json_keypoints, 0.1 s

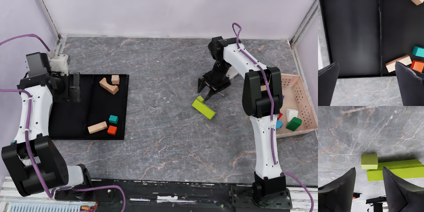R 402 -129 36, -11 13 -98, -79 -61 1, 42. L 301 384 160, 57 0 -82, 0 -100 0, 83. Camera -184 24 955, 50 3 -87, 4 -100 -1
{"right": {"points": [415.5, -144.4, 154.6, 426.3, -109.7, 36.1, 377.6, -147.4, 36.7]}, "left": {"points": [232.6, 384.6, 259.1, 300.4, 332.6, 160.3, 300.6, 435.8, 160.0]}}

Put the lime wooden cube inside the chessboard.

{"right": {"points": [415.4, -143.4, 147.2, 425.8, -108.7, 28.7, 376.8, -146.6, 29.5]}, "left": {"points": [232.6, 384.6, 259.0, 300.4, 332.1, 160.2, 300.6, 436.1, 159.9]}}
